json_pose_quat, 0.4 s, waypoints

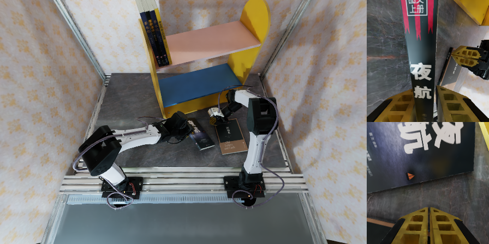R 333 -171 37, -25 67 -70, 95 32 -2, 0. L 257 -41 85, 35 -59 -73, 39 -62 68, 17. Camera -112 1 854, 48 0 -87, -1 -100 0
{"right": {"position": [0.333, -0.171, 0.037], "rotation": [0.323, -0.540, -0.746, -0.218], "gripper": 0.000}, "left": {"position": [0.257, -0.041, 0.085], "rotation": [0.354, 0.894, 0.257, 0.093], "gripper": 0.017}}

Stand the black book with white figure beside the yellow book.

{"right": {"position": [0.333, -0.166, 0.050], "rotation": [0.333, -0.531, -0.745, -0.230]}, "left": {"position": [0.258, -0.042, 0.085], "rotation": [0.349, 0.896, 0.255, 0.098], "gripper": 0.000}}
